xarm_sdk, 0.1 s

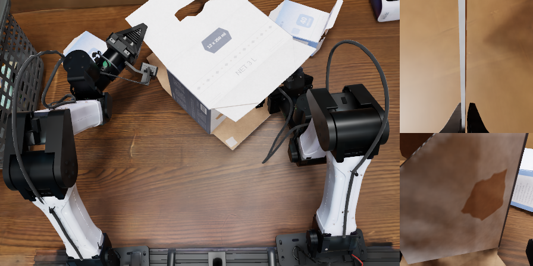R 441 -207 45, 95 23 -22, 22 -97 -8, 100. L 525 119 198, 73 -68 5, 28 23 -93, 2. Camera 9 -30 870, 33 4 -94, -7 -99 -7
right.set_servo_cartesian([441.0, -206.6, 45.4, -160.3, -76.6, -6.4])
right.set_gripper_position(836)
left.set_servo_cartesian([525.0, 119.2, 198.2, -86.8, 20.8, -131.8])
left.set_gripper_position(20)

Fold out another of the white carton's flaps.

right.set_servo_cartesian([448.6, -209.1, 36.2, -159.0, -75.9, -8.1])
right.set_gripper_position(834)
left.set_gripper_position(0)
